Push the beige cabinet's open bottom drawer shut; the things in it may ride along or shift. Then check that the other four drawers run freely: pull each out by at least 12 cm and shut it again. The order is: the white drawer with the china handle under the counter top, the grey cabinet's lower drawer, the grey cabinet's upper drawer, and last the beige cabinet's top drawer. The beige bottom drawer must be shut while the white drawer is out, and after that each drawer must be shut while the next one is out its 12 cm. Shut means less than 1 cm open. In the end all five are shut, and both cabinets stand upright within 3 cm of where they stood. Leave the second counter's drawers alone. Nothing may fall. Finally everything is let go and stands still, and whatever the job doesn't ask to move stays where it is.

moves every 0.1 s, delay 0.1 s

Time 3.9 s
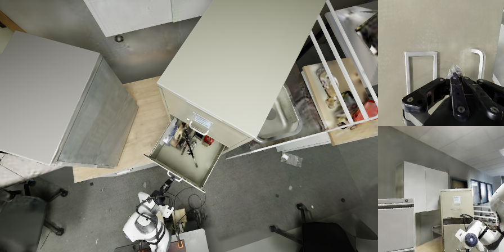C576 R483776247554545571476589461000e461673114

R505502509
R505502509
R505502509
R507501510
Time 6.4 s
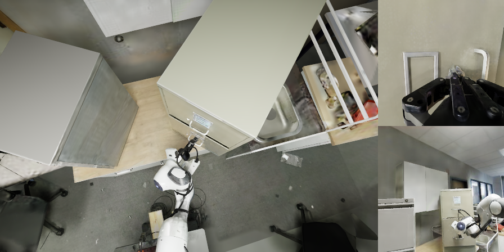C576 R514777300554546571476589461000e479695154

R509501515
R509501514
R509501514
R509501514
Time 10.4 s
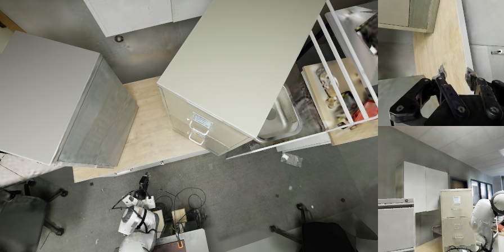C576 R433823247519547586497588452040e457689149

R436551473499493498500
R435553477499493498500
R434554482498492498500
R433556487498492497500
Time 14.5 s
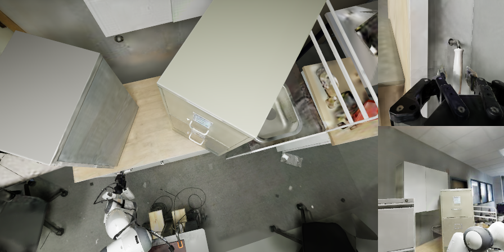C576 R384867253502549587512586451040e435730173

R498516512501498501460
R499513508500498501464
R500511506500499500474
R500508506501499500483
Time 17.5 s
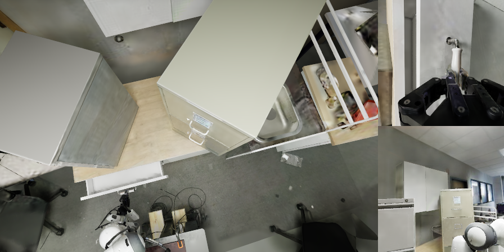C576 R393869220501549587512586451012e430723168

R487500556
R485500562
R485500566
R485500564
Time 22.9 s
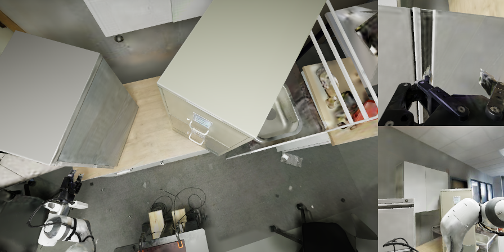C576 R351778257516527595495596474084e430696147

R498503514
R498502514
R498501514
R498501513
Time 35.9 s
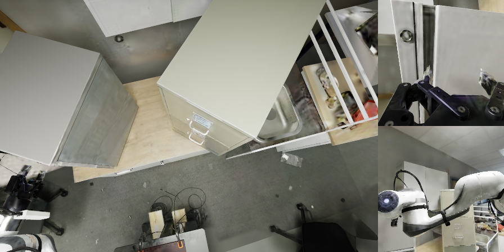C576 R349701259515525596496597475084e439682131

R502502499
R503501500
R503501501
R503500500
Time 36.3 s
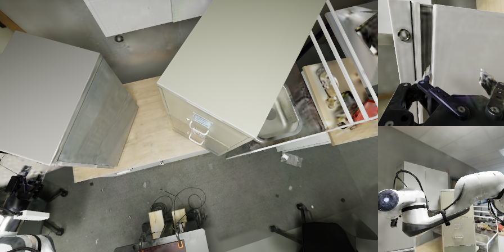C576 R349702259515526595495596474084e439682131

hold
hold
hold
hold
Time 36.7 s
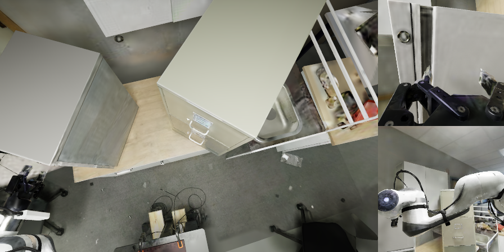C576 R349702259516526595495596474084e439682131

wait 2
R502501506
R503501511
R504501515
R504500518
R503500518
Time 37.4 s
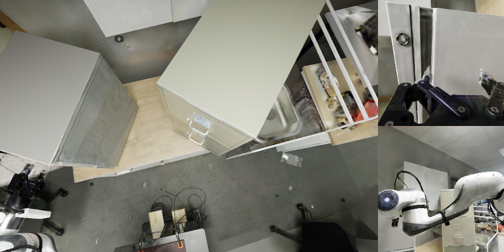C576 R351702261517527595495596473084e439683132

R501499517
R500499516
R498498514
R497498513502498500500
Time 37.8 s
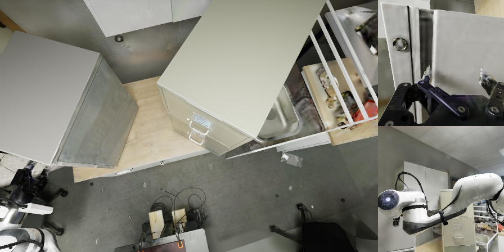C576 R353703265518528594495596473084e439684134

R497498512502497500500
R497498511503497500500
R497498511503497499500
R496498509503497499500
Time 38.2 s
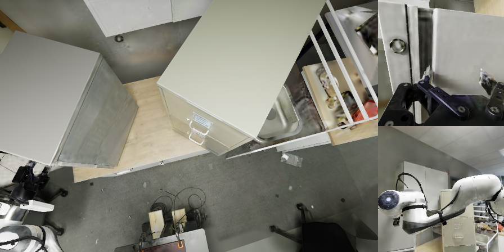C576 R354703267518528594494596472084e438684136

R495497507503497499500
R495496506503497500500
R495496506503497500500
R495496506503497500500
R495496505503497499500
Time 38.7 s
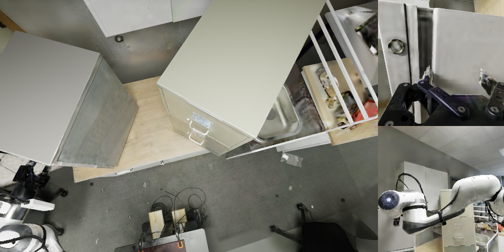C576 R353703268518528594495596473084e438685136

R496497505502498499500
R497499503
R498499501
hold
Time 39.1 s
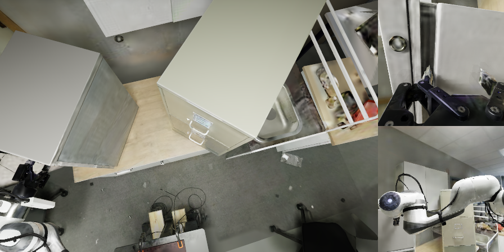C576 R353703269516526595496596474084e438685137

hold
hold
hold
hold
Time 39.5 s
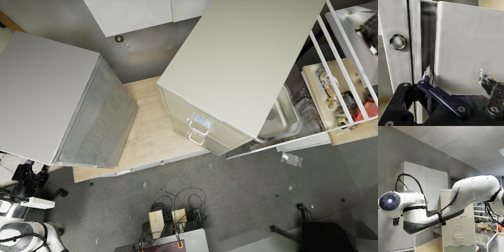C576 R352702269516526595496597474084e438685137

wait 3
R501502499
R501504499
R501506499
R501508499
R501511498499500501500
R501513497
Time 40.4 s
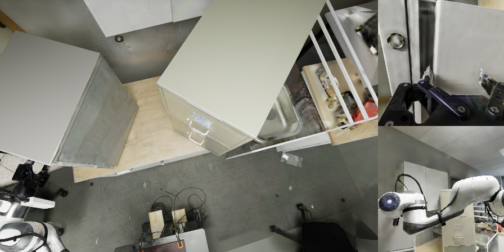C576 R352703269516526595496596474084e438685137

R501521497497500501500
R501531496496500502500
R501544495493500502500
R501557495491500502500
R498558486491500502500
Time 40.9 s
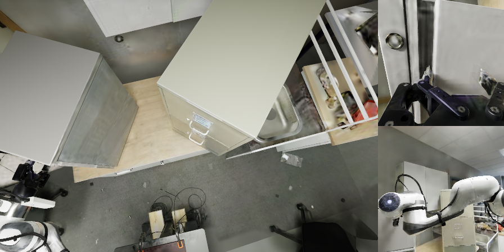C576 R352703269516526595496596474084e438685137

R495558476491500502500
R491558463491500502500
R487559450491500502500
R484560439490500502500
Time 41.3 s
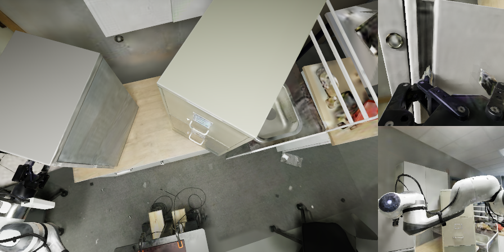C576 R351703267515526595495597475084e438684135

R482560432490501501500
R481561428489501501500
R481561427489501501500
R481560428489500501500
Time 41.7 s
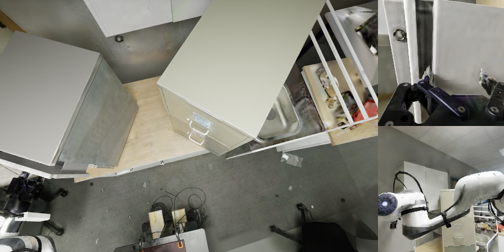C576 R347703254516525596495597475084e439681129

R481558429489500501500
R482555432490500501500
R483553435490500500500
R485551442490500500500
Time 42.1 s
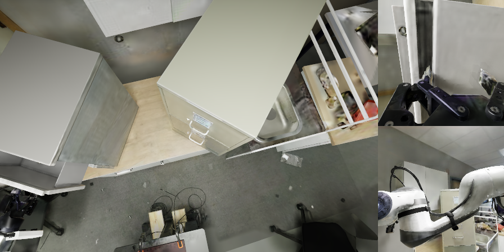C576 R343703240516525596495597476084e439679123

R487550448490500500500
R490550460491500501500
R493550470491500501500
R495550477491500501500
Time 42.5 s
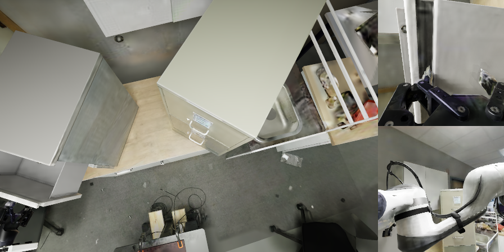C576 R341703231516525596495597476084e439678120

R496550481490500501500
R497550481490500501500
R497550481490500501500
R497550481490500501500
R497550481490500501500
R498540485492500500500
R499531488494500500500
R502518499496500500500
R505505510498500499500
R509502523
R513498537
R513497538
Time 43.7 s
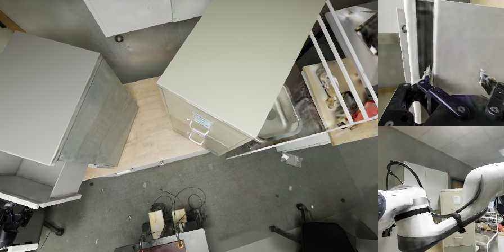C576 R341703233516525596495597475084e439678120

R516498547
R518498552
R516499547
R517499550
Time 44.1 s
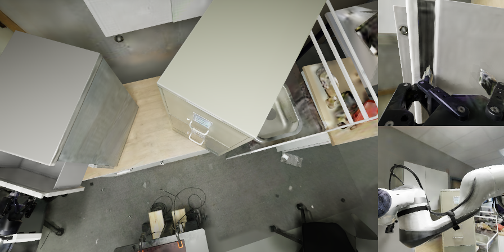C576 R345703244516526595495596474084e439679124

R518499552
R516498546
R516498547
R516498546
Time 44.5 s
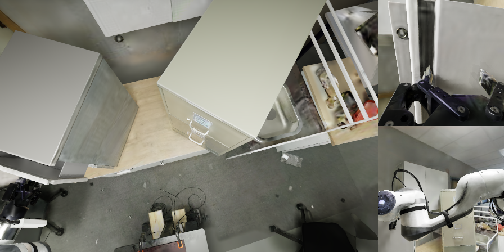C576 R348703255516526595495596474084e438681129

R513498538
R512498534
R512498532
R510498525
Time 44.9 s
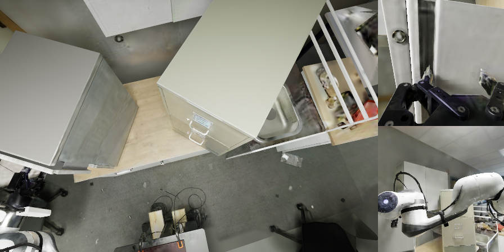C576 R350703263516526595495596474084e438683133

R509498523
R509498522
R509498521
R509498521
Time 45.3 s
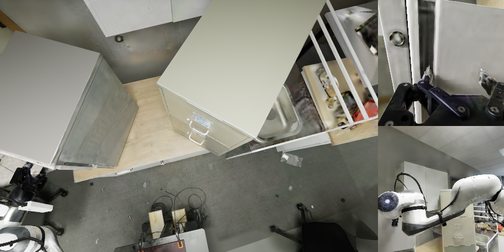C576 R351703267516527595495596474084e438685135

R508498520
R508498519
R508498518
R508498517
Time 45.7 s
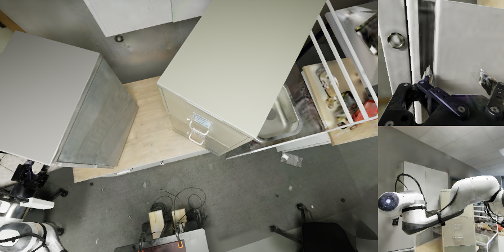C576 R352703269517527595495596474084e437685137

R507498517
R508498517
R508499519
R509499520
R509499520
R509499520
R509499520
R509499520
R509499520
R509499520
R509499520
R509499520
R505498507
R502498495
R497497480
R493497466
R492497444501502499500
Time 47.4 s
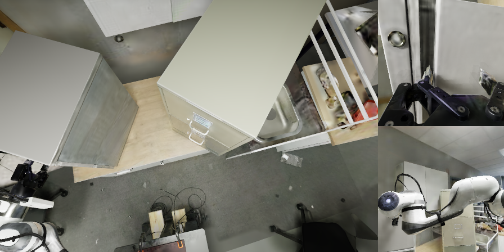C576 R350702268515526595495596474084e437685135

R495498426501505499500
R520501420501508499460
R544505421500510499460
R576508444501512499460
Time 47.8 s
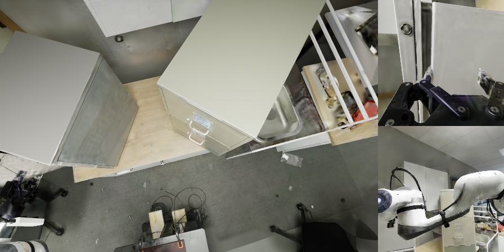C576 R347701249518526595495597475070e439681126

R597510464501513499469
R609512485501512499478
R611515497501511499488
R608516505500509500500
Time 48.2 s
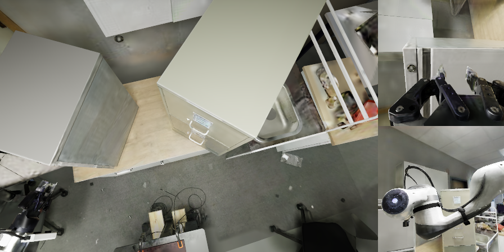C576 R372701244529523593494597477039e447675112

R603516507500508501500
R598516509499506501500
R595515510500506501500
R592514512500505501500
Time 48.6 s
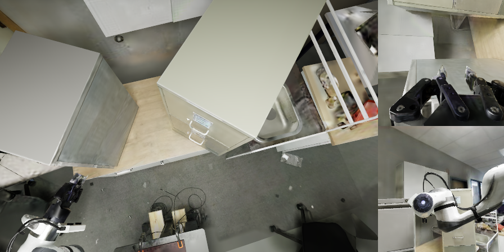C576 R401703252536524590493597478039e454673104

R590512515501505500500
R588511517501505500500
R587511518501505500500
R585512519501506500500
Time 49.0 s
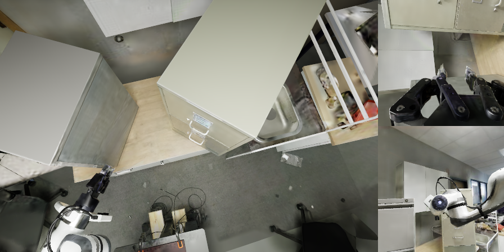C576 R428704260541523588492597479039e457672102

R584511520501506500500
R582511521501506500500
R581512523500506501500
R580512526500505501500
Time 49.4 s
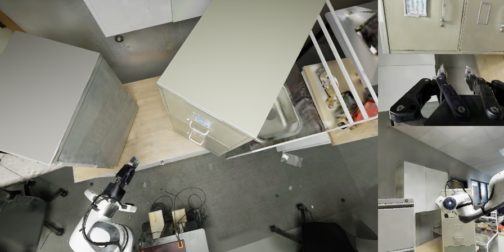C576 R454705268548522585492598480039e460672104

R580510530501505501500
R580509533501505501500
R579509535501506501500
R576508535501505501500
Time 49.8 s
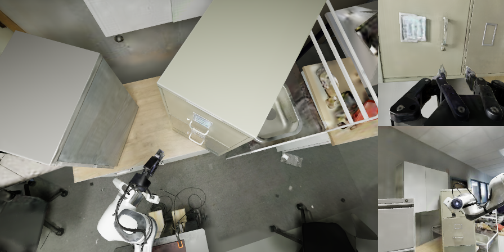C576 R480707276554521582491598480039e463673111

R573508535502505501500
R559507530502503502500
R547506526502503502500
R526504518
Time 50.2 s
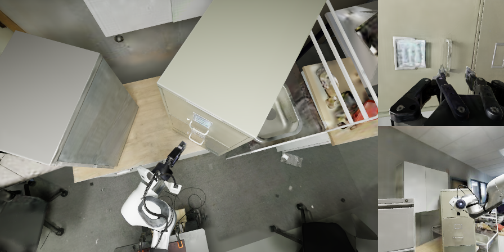C576 R500709284558521578491598481039e465674120

R512502511
R503502506
R501501503
R501502501
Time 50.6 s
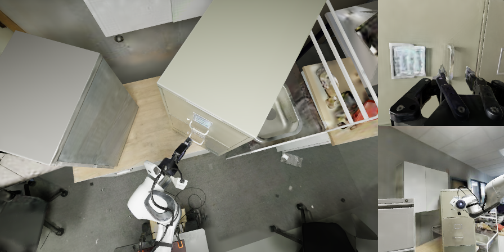C576 R503709286559520578491598482039e466676124

R501503501
R501503500
R501503500
hold
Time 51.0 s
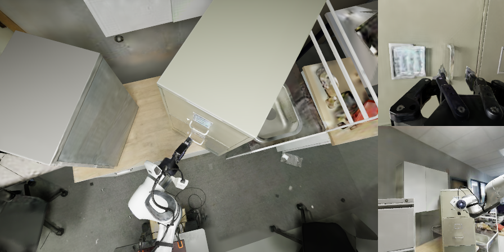C576 R503709287558520579489598483039e466676124

hold
hold
hold
hold
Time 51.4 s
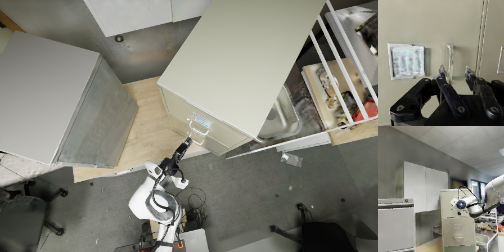C576 R503710287558520579489598483039e466676125

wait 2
R508502510
R516505520
R522508530
R526510537
R524509537
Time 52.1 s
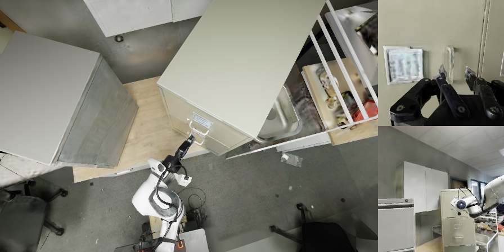C576 R508712291559521578488598483039e468678129

R521506535
R514503528
R510500522
R505498516499499499461
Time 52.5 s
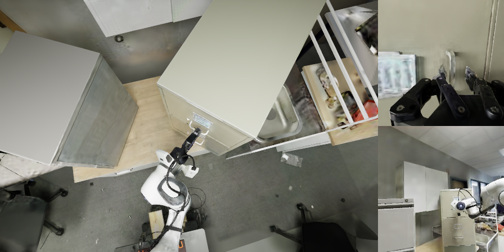C576 R514714299559521578488598483039e470681137

R503497511499499499461
R501496506499499499465
R500497503499499499474
R499499501498499499484
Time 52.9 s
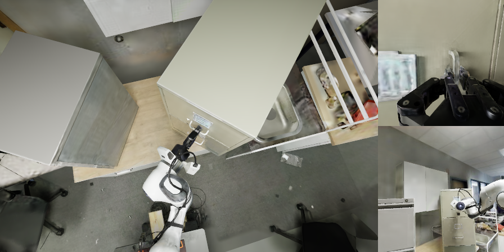C576 R514713301558520579488598484011e471682139

R498501500498499499489
R492501489498499499489
R485501479498499499489
R475501462
R465501445
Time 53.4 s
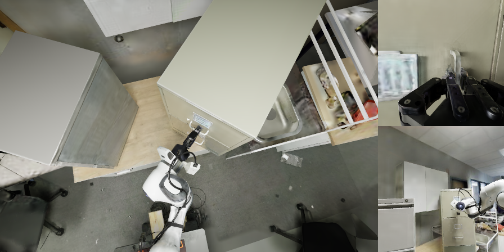C576 R514713300558519579489598484011e470681137

R457501431
R451501422
R449501417
R448501416
